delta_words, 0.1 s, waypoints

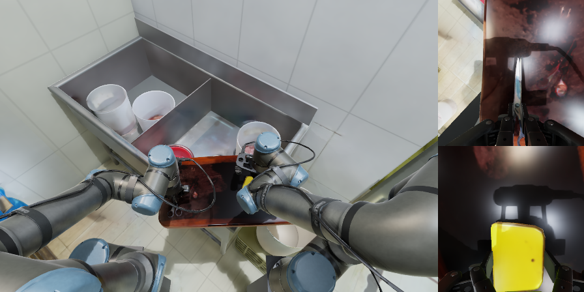R 167 910 422, 0 100 0, 26 0 96, 74. L -161 897 357, 0 100 0, 99 0 10, 12. Camera 939, 1 83 56, 100 -2 0

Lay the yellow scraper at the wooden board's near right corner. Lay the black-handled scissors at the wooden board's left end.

R right 9 up 1 near 4 tipaway 0 close 14 L left 1 up 1 away 8 tipaway 0 close 12
